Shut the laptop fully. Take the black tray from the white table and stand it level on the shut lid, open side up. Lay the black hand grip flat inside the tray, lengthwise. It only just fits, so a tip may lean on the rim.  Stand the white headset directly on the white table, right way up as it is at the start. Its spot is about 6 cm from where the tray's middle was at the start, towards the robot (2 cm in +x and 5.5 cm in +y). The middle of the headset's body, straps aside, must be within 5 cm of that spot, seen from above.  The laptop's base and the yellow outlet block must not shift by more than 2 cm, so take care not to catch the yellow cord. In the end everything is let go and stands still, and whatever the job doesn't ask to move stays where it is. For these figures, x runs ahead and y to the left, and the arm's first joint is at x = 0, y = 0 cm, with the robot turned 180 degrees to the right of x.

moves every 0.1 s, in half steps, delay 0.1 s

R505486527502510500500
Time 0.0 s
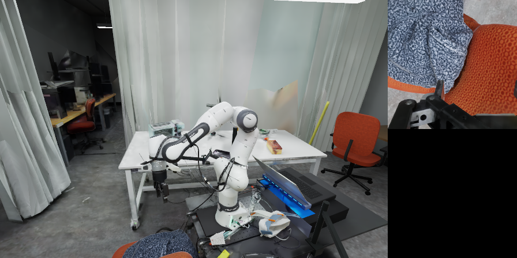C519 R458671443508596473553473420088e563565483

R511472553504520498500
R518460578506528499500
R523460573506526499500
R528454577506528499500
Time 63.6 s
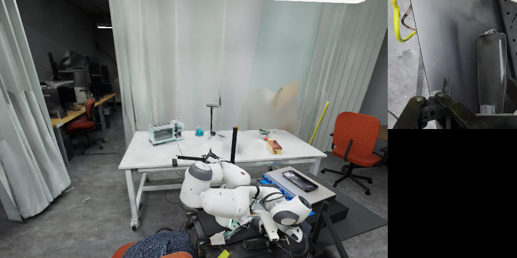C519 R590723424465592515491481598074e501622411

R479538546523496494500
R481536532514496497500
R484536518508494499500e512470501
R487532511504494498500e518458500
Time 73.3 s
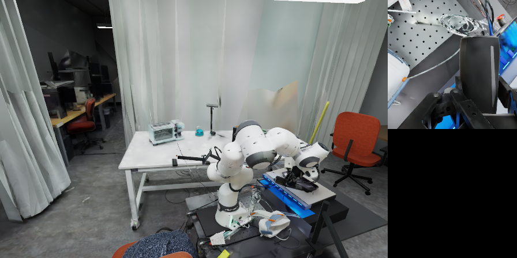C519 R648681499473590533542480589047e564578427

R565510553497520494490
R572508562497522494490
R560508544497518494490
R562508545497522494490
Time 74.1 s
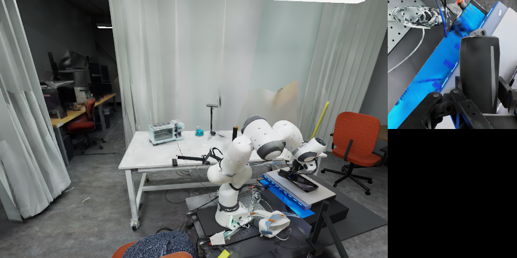C519 R662681518482591537558479579047e577574440

R575510550497532490490
R577510548497536490490
R582510547497542490490
R573510536499538492490
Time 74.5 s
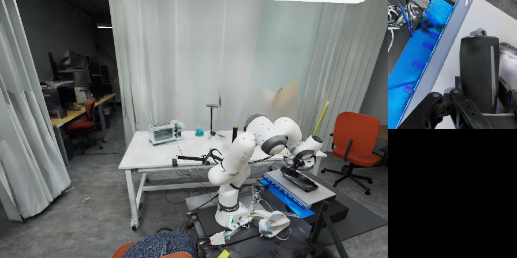C519 R673682530493592539570476567047e583573449

R573510538499538490490
R571508535499538490490
R567508533499538490490
R550508519499528492490
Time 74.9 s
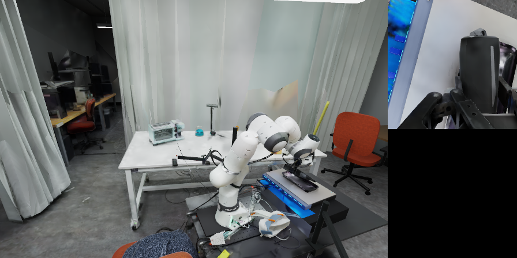C519 R681683538503592540580474554047e587574455

R545506513499524494490
R544506506499522494490
R544508505499520494490
R540508504499518494490
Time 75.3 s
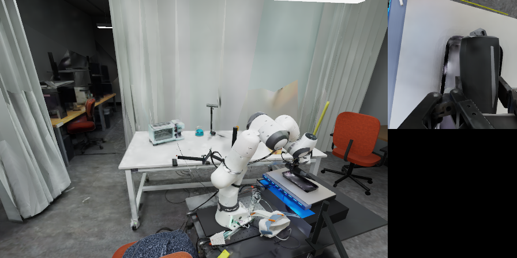C519 R685683542508591540584472546047e589574458

R534508501497516494490
R532508497497514494490
R531508495497512492490
R531510493497512492490
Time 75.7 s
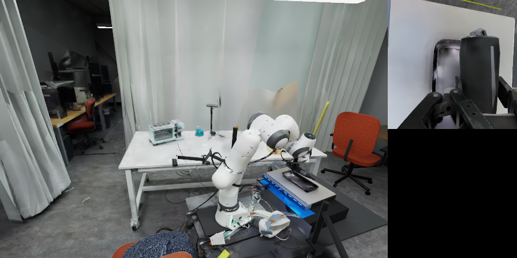C519 R688683545511591540587472539047e591575461

R531510493495512491490
R525510489495508493490
R522510486495506493490
R518508482495504493490
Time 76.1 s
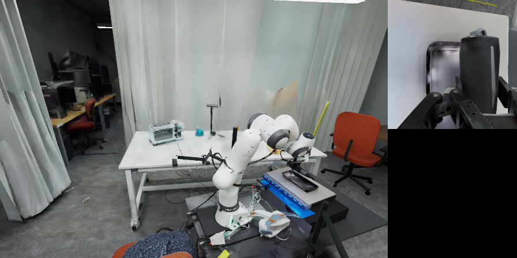C519 R690683547514591540589471536047e592575462

R518508480495502493490
R516510480495502493490
R516510482497502494490
R512508485
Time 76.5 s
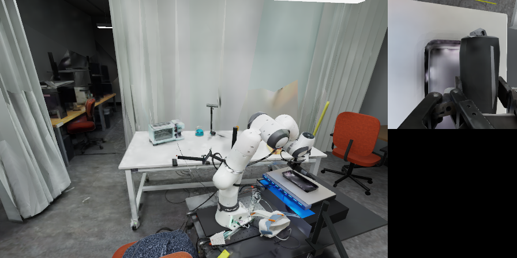C519 R691683546515591539588470536047e592575463

R507508491
R500506496
R498506502
R496506504
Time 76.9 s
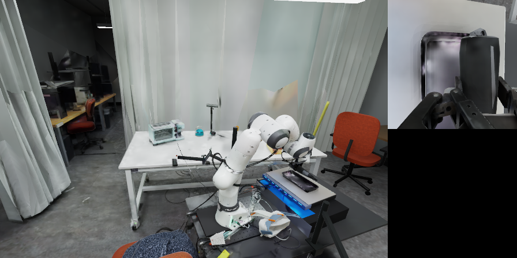C519 R693683544517591538588469535047e592575463

R496504502
R498504502
hold
hold
